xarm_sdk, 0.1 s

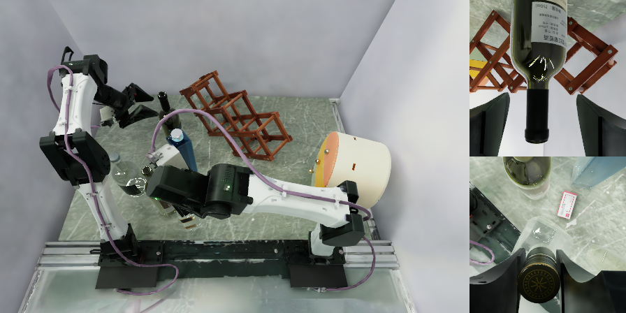R 102 106 277, 48 48 -73, 72 -70 1, 29. L 442 259 242, 21 -54 -82, 93 37 -1, 70. Camera -126 -3 854, 52 -4 -85, -1 -100 4
right.set_servo_cartesian([101.8, 106.3, 276.7, 179.5, -42.8, 46.1])
right.set_gripper_position(284)
left.set_servo_cartesian([441.9, 259.0, 241.6, -179.5, 35.1, 112.2])
left.set_gripper_position(684)

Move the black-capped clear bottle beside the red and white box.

right.set_servo_cartesian([101.2, 105.6, 270.8, 179.4, -41.4, 46.9])
right.set_gripper_position(0)
left.set_gripper_position(688)
